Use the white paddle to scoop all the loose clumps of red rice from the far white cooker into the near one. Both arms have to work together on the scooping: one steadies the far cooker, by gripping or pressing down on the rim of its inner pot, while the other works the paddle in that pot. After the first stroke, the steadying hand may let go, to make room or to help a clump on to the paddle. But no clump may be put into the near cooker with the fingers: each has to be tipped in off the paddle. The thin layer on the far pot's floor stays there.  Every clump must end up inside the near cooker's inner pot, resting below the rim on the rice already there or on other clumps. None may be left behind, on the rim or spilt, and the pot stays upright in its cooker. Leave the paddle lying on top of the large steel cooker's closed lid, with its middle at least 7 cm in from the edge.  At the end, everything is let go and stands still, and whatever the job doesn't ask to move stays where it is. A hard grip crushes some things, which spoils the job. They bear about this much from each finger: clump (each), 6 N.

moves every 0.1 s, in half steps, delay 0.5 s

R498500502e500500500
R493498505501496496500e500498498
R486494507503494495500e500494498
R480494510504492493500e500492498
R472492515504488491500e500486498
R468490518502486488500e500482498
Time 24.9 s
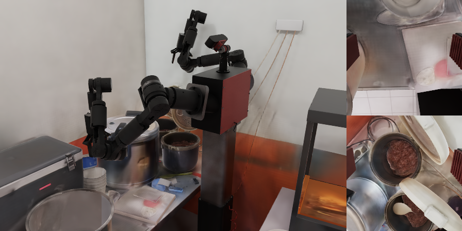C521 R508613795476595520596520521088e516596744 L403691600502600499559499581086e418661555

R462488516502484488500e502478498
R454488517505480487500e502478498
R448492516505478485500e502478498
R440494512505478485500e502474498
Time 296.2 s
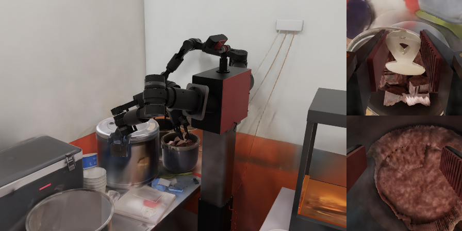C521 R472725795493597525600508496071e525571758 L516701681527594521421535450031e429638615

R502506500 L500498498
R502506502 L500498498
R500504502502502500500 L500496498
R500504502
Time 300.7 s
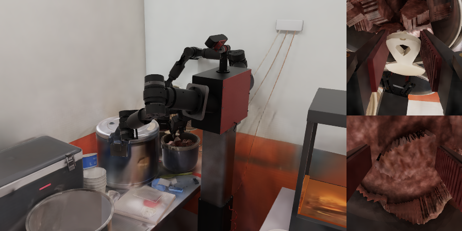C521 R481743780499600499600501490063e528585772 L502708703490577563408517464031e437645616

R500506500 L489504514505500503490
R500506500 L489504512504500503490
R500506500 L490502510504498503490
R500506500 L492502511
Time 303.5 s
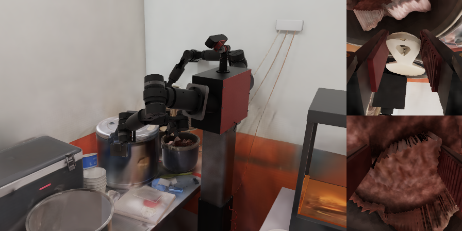C521 R481748780499600499600501490063e527590771 L493712715482567572407512466031e436647614

R500500500500500498489
hold
hold
hold
hold
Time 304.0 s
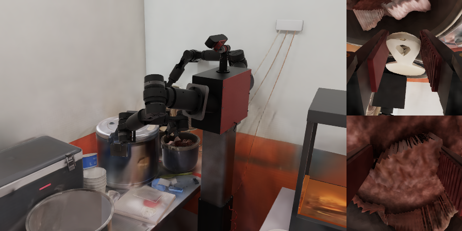C521 R481748780499600499600501491053e527590771 L493712715482567572407512466031e436647614

R500488500
R498476500
R498478500
R498490502
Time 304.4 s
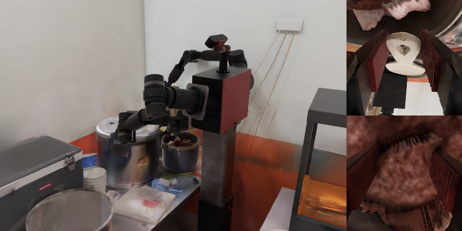C521 R480748780500600500600500491046e527590771 L493712715482567572407512466031e436647614

hold
hold
hold
R500486500
R498476500
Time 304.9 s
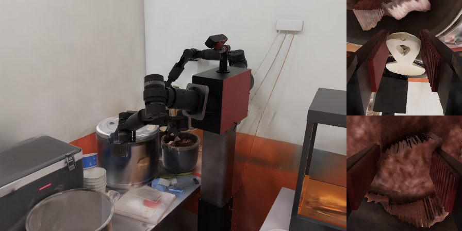C521 R479745779499600499600501491046e527587771 L493712715482567572407512466031e436647614

R496470499
R496470499500498502500
R496470501
R498474502
R496474501500496500500
R494472499500492500500
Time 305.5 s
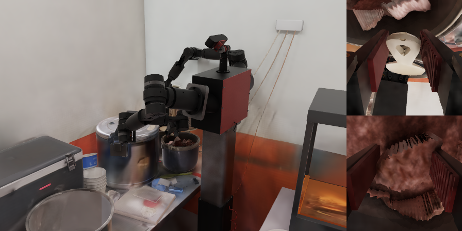C521 R479742779499600499600500491046e527585771 L493712715482567572407512466031e436647614

R494472499502492500500
R494470499502492500500
R494470499500492500500
R492470500500494500500
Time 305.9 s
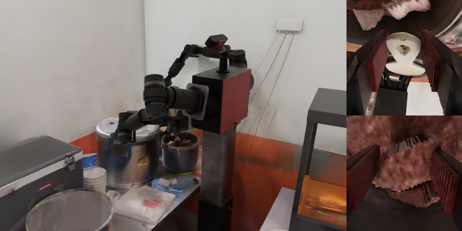C521 R479736779499600499600501492046e528580771 L493712715482567572407512466031e436647614

R494480501
R495480497500494500500
R493476492500492500500
R491472492500492500500
